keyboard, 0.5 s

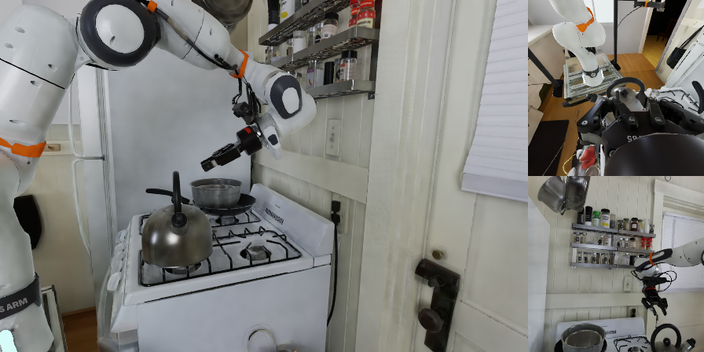R -156 115 764, -84 50 -22, -25 0 97, 47. Camera 390, 0 18 98, 100 -2 0

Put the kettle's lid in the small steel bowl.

> f21
